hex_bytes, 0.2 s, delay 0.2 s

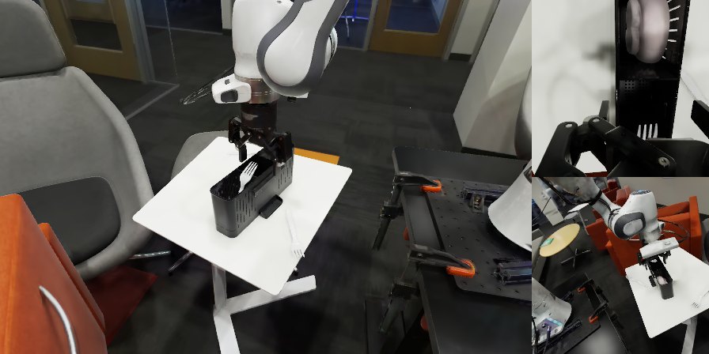R -6 425 585, 2 100 -2, 82 -3 -57, 88. Camera 532, 1 61 79, 100 -2 0

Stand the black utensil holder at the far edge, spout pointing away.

8038028058008008007DC
